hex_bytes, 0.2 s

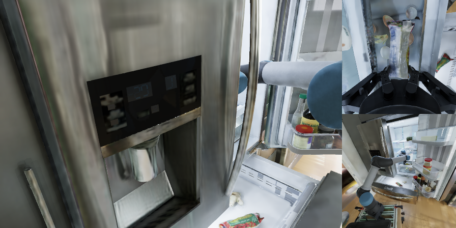R 105 451 902, -18 97 19, 67 26 -69, 55. Camera 617, -2 43 90, 100 5 0

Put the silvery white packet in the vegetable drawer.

7FB8777DE800800800D1A
